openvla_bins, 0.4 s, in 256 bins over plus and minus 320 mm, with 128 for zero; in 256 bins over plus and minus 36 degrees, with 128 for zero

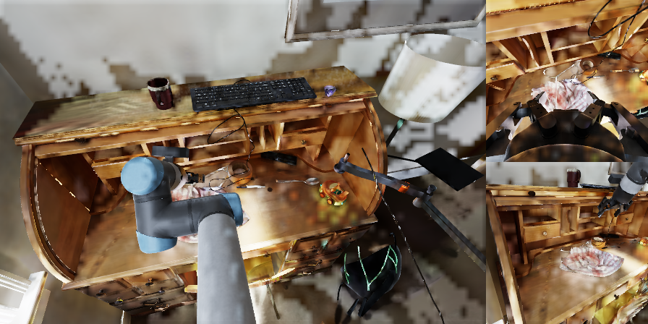R -188 51 732, 5 9 99, 100 5 -6, 85. Camera 1054, -1 -67 -74

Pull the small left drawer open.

85 122 150 176 111 109 255
